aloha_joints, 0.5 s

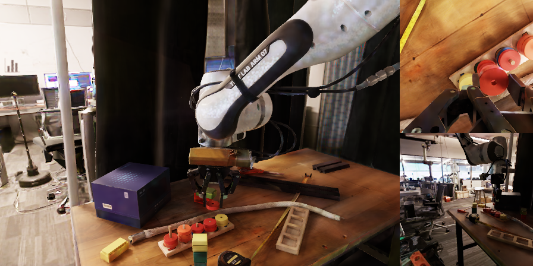R joints 10 8 -8 -125 3 135 46, 563 26 104, 3 3 -100, 72 69 4, 36. Camera 121 479 461, 71 -66 -25, -69 -73 -3
[0.181, 0.140, -0.147, -2.175, 0.054, 2.360, 0.794, 0.43]

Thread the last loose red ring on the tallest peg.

[0.316, 0.328, -0.152, -1.908, 0.037, 2.237, 1.491, 0.00]
